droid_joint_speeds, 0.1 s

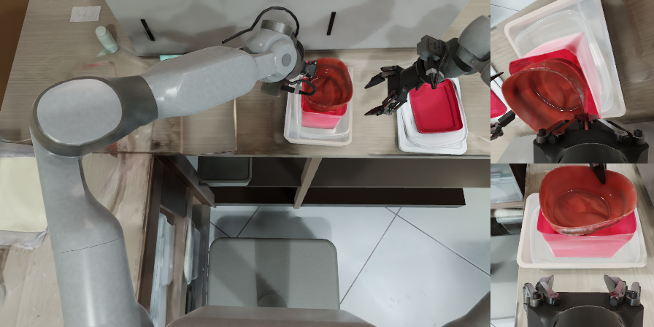R joints 55 50 -124 65 73 6 -61, 582 -251 88, 4 50 -86, 100 -9 0, 80. L joints 132 80 -85 -74 30 -28 22, 638 -97 135, 36 -37 -86, 41 89 -22, 6. Camera 148 4 918, 30 7 -95, 2 -100 -7

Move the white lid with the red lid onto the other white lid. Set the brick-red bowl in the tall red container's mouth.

[0.00, 0.00, 0.00, 0.00, 0.00, 0.00, 0.00, 0.10, 0.05, 0.00, 0.02, 0.01, 0.02, 0.02, -0.02, 1.00]
